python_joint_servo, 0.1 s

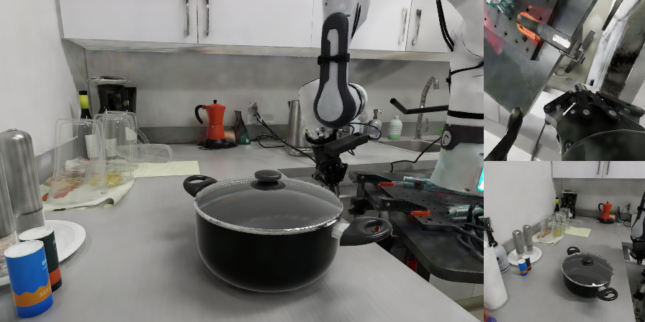R joints -9 29 -16 -156 7 169 28, 250 -164 -15, -27 2 -96, 82 53 -22, 0. Camera 427 687 282, 13 -96 -23, -99 -13 0
arm.servo_j([-0.151, 0.500, -0.276, -2.718, 0.127, 2.955, 0.485])
arm.gripper.move(0.000)

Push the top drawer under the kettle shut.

arm.servo_j([-0.193, 0.664, -0.229, -2.619, 0.099, 2.985, 0.431])
